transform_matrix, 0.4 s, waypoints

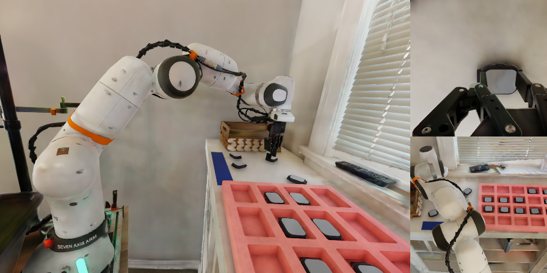R 728 61 26, 0 -1 -100, 95 32 0, 42. Camera 150 -474 286, 39 89 -26, 92 -38 7
matrix: -0.318 0.948 -0.002 0.728 0.948 0.318 -0.008 0.061 -0.007 -0.004 -1.000 0.026; gripper: 0.042

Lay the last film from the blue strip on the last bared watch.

matrix: -0.318 0.948 -0.001 0.726 0.948 0.318 -0.002 0.062 -0.001 -0.001 -1.000 0.025; gripper: 0.059
